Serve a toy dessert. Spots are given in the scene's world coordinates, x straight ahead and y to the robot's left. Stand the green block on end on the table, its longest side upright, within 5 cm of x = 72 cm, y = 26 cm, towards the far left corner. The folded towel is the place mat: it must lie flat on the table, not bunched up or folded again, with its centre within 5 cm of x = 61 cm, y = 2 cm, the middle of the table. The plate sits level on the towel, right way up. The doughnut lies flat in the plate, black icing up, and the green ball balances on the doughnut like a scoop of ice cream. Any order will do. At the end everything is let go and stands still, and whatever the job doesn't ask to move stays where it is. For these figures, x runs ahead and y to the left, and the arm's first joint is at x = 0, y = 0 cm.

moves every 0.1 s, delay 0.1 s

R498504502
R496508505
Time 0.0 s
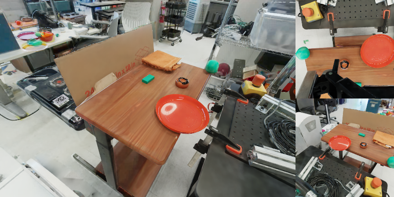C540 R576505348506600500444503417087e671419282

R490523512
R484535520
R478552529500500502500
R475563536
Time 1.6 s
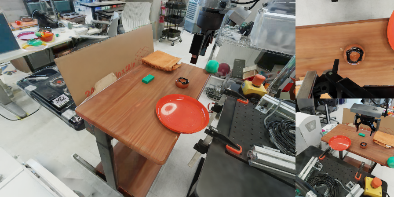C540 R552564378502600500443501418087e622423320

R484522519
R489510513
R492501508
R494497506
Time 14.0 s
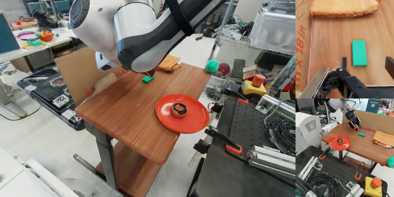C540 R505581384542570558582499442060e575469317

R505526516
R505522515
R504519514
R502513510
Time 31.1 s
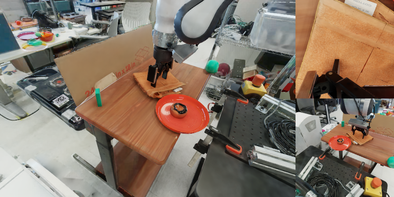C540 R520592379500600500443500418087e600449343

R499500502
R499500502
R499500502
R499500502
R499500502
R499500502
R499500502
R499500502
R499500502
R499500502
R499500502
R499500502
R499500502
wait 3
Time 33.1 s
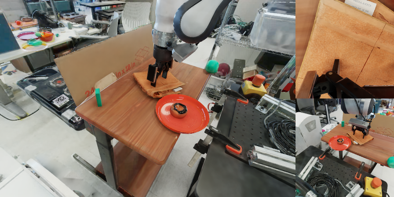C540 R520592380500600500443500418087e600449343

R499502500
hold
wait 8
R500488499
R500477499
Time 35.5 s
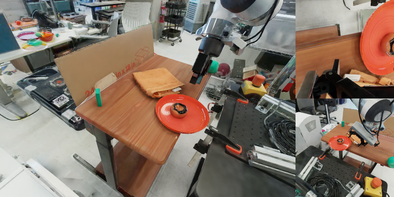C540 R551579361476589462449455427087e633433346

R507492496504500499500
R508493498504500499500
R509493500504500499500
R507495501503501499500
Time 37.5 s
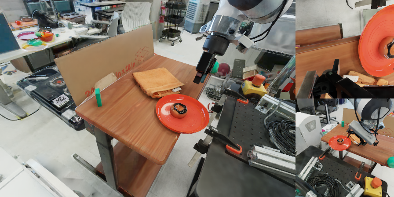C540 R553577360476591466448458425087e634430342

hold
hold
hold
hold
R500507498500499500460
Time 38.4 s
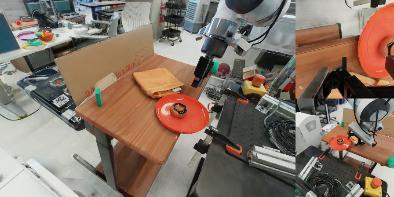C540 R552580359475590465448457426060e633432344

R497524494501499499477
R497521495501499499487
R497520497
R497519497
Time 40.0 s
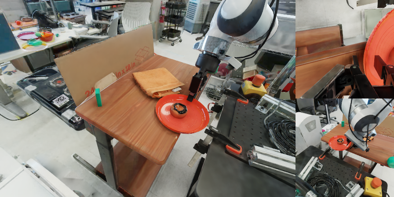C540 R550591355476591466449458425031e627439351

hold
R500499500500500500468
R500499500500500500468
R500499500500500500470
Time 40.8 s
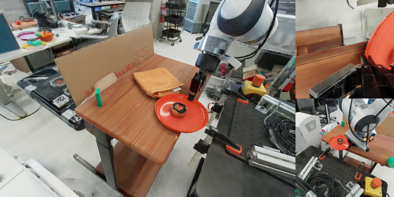C540 R550591355476591466449458425003e628439351

R501483499
R499466502
R499451504
R494449520
R490454535
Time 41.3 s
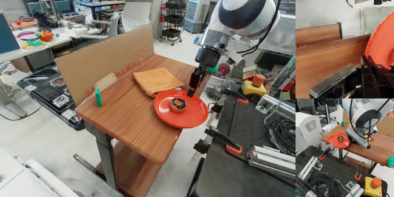C540 R548585357476591466449459425003e629436349

R484467547
R480480554
R479492557
R475499558497499499496
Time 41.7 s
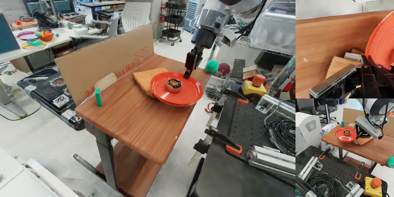C540 R544575371476592468448460424003e630434346

R472504557496499500496
R469507557496499500496
R472510550496499500496
R475512544496499500496
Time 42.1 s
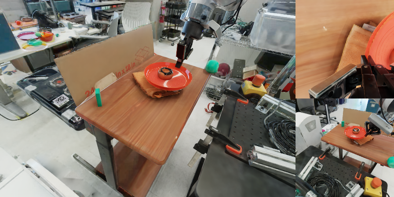C540 R538574389476592468448461424003e627440352

R481519529497500500496
R486524517497500500496
R491524507
R494521502
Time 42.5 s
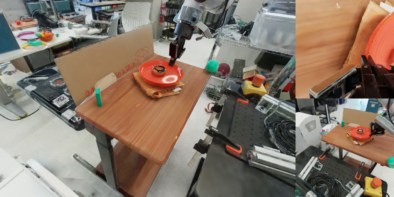C540 R533579399476592468448460425003e624449359

R496516501
R497513501
R497508502
R497505502
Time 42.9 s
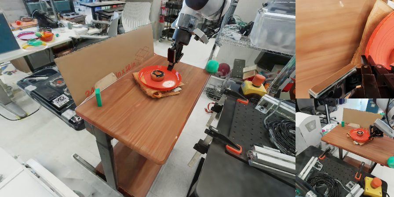C540 R533584398477591466448459425003e622453361

R497502502
R497501502
R498501501
R498501501
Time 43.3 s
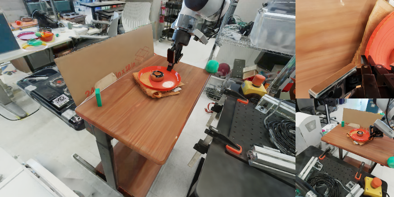C540 R532585399477591466448459425003e622453361

hold
hold
hold
hold
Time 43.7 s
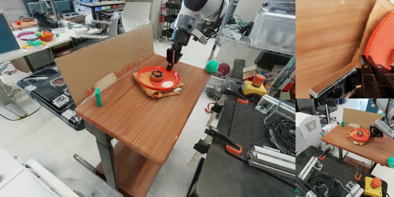C540 R532585399476591466448459425003e622454361

hold
R501500499500499500522
R501500499500499500522
R501500499500499500521
R501499499500499500512
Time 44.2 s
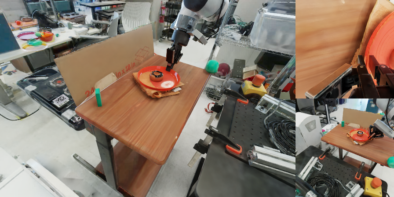C540 R532585399477591466448459425018e622454361

hold
hold
hold
R503491503499500500540
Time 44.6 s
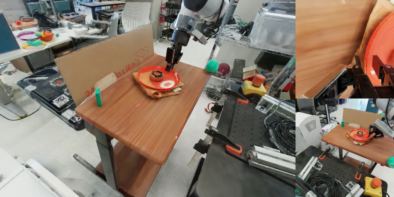C540 R532585399477591466448459425025e622454361

R505482506499500500540
R514468513501500500540
R524455518502500499540
R545455521505500496540
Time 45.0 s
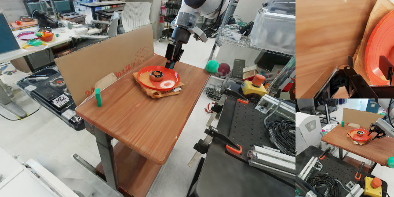C540 R533582402477591466449459425051e623452361

R562459521508501494531
R579472517512501491522
R589482513514500489512
R593487510516500489500
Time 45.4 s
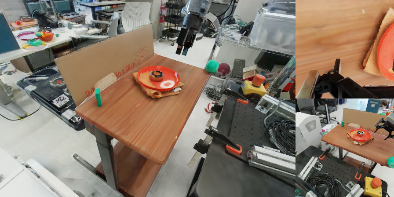C540 R548572411481595473446467422086e628443356

R592489510517500489500
R590489509517500489500
R587488509517499490500
R573489505514499492500
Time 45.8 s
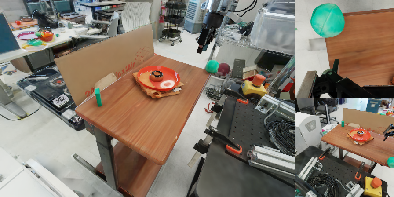C540 R574570418493599487444486419087e633434348

R560490502512500494500
R537492497508500496500
R520494494505500498500
R508495493504500499500
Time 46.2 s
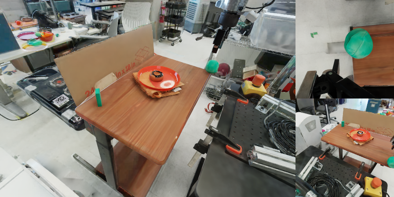C540 R590568421500600497443497418087e637429342

R504496494503500500500
R503497495
R503498495
R503498495
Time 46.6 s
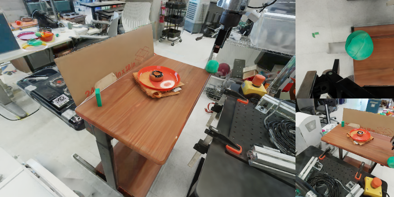C540 R591568420500600498444498417087e637428341

R503498496
R502498498
hold
hold
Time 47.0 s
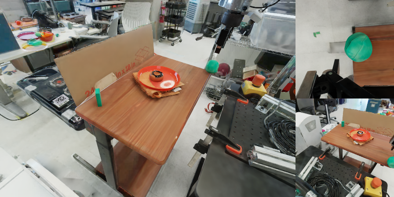C540 R592567419500600500444500417087e637427339

hold
R498501501
R498501500
R498501501
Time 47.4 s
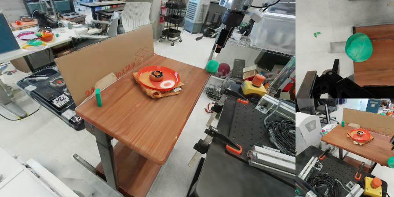C540 R592567419500600500443500418087e637427339

R499501501
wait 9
R499510502
R499519503
R498529504
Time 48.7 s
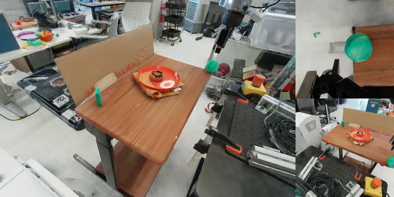C540 R592568419500600500443500418087e637428340

R498537505
R499537506
R500534507
R500530507
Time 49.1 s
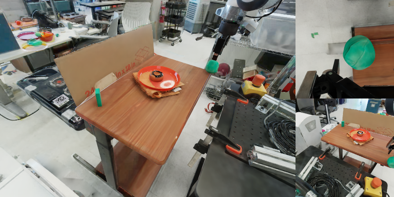C540 R592577418499600499444499417087e637432346

R500528506
R499525505
R500524505
R500516505
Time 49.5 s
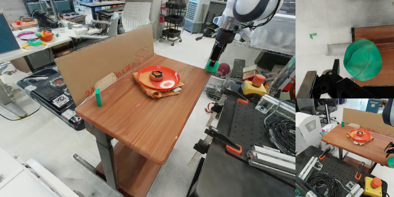C540 R592585419499600498444498417087e635436351

R501510505
R501504505
R501501505
R501500504
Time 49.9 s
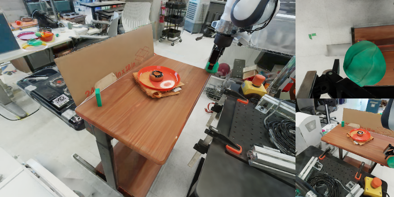C540 R591588419499600498444498418087e634438353

R502500504
R501500503
hold
hold
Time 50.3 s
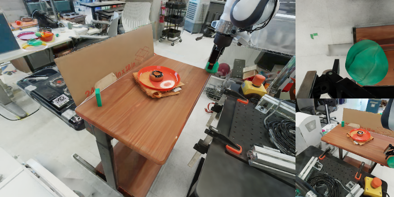C540 R592588420500600499443499418087e634438353

hold
hold
hold
R500500499500500500460
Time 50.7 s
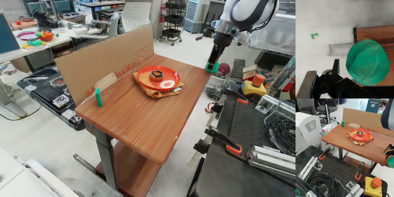C540 R592588420500600500443500418087e633438353

R500500499500499500460
R500500499500499500460
R500500499500500500460
R500499499500500500460
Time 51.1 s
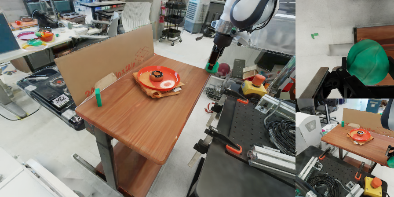C540 R592588420500600500443500417060e633438353

R500499499500500500460
R500489499500500500460
R500480499500500500460
R500458499
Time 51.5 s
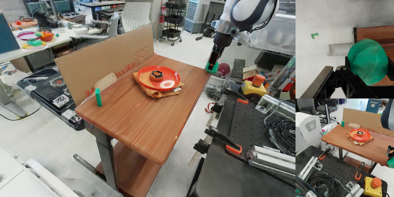C540 R592588420500600500444500417056e633438352

R500438497
R489426488
R480422479
R458439465
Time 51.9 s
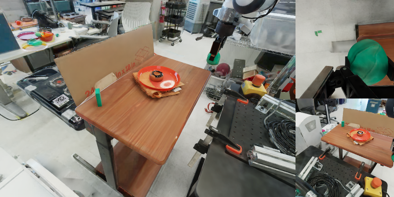C540 R589574422500600502443502418056e634432346

R442457454497499500490
R429475446497500500490
R423486444497500500490
R423489447497501500490
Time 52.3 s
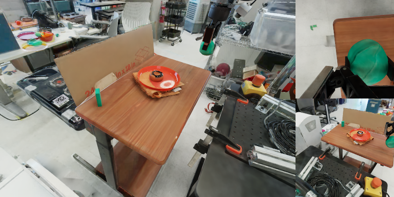C540 R571561412500600502444502417056e631427336

R424489452497501500490
R423489456
R421491459
R421494461498501498490
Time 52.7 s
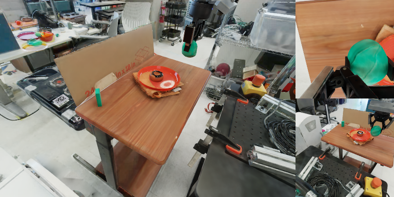C540 R546558397499600502444501417056e624427333

R421496462498501498490
R433497470498501498490
R446498477497501498490
R468500489498501498490
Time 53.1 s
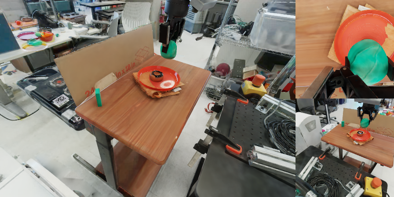C540 R523556384499600502444501417056e615431333

R484501498
R495501502
hold
hold
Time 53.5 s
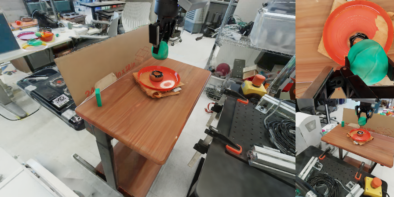C540 R517556383499600502444500417056e612434334

R502498500
R501498500
hold
hold
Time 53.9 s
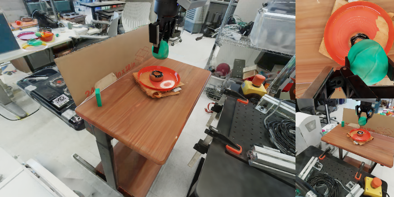C540 R518556383500600501443501418056e611434334

hold
hold
hold
hold
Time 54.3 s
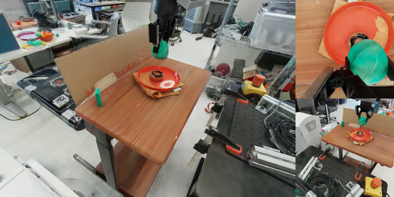C540 R517556383500600500443500418056e611434335

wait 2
R500509500
R500518500
R498531500
R496541501
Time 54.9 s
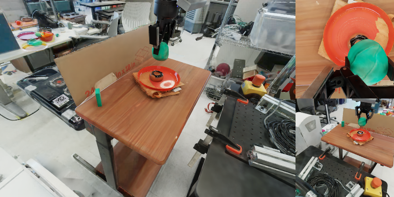C540 R518558382501600500444501417056e611435335

R495539502
R496533503
R496525504
R495518505
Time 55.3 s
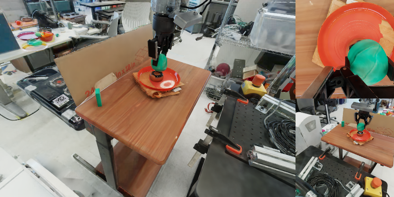C540 R518569382502600498444499417056e608440339

R495515504
R495515504
R496511504
R496507504
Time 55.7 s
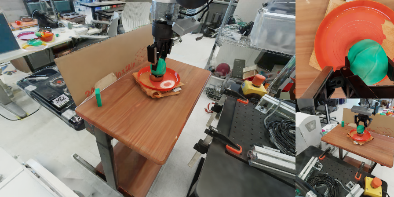C540 R518573382501600498444499417056e606442341

R497504504
R497503504
R497503504
R498503503
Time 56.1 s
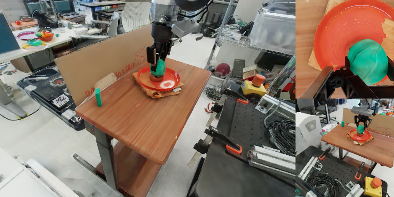C540 R517574382501600499444500417056e606442341

R499502501
hold
hold
hold
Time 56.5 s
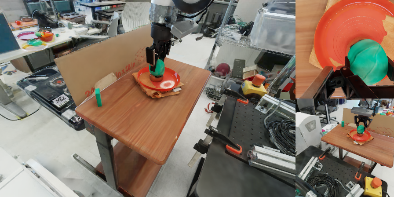C540 R516574383500600501444501417056e605443340

hold
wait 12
R501500500499500500532
R501500500499500500532
R501500500499500500532
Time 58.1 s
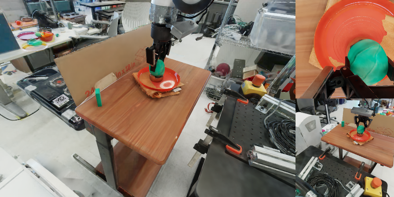C540 R517575383500600500443501418059e605443340

R500499500499500500525
R498490500499499501516
R497482499500499501506
R497462500
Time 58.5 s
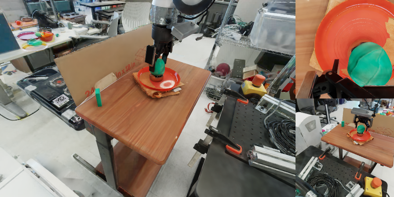C540 R517575383501600500443500418087e605442340

R498444499
R500428499
R503418498
R504426498
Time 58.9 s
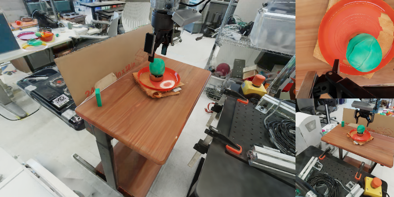C540 R516563383499600500442500419087e608438337

R504438497499497499500
R504461497499497498500
R504479497499498498500
R503490498499498499500
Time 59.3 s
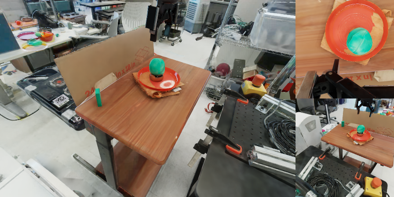C540 R516547383499600501442500419087e613432332

R501494498498498499500
R501494498498498499500
R501494498499497499500
R500494498
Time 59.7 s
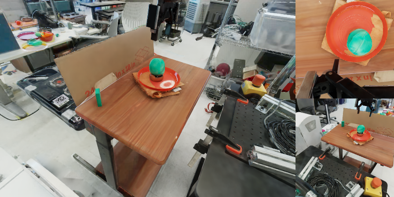C540 R517546383500600500442500418087e614431331

R499495499
R500496500
R501497500
R501498500
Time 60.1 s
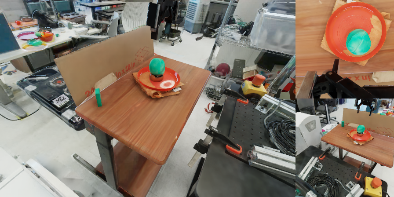C540 R516545383500600500444500417087e614431331

hold
hold
hold
hold
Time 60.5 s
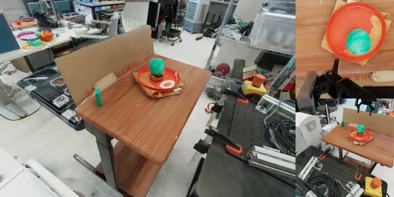C540 R517545383500600500444500417087e614431331

hold
hold
hold
hold
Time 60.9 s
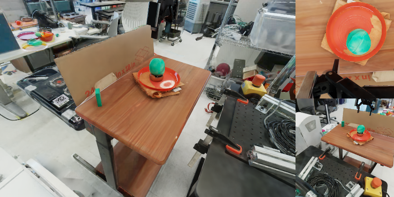C540 R517545383500600500444500417087e614431331

hold
hold
hold
hold
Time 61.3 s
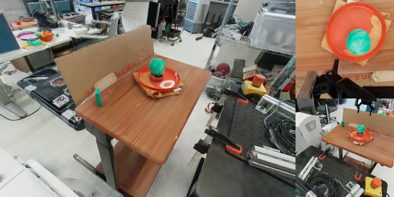C540 R517545383500600500444500417087e614431331

hold
hold
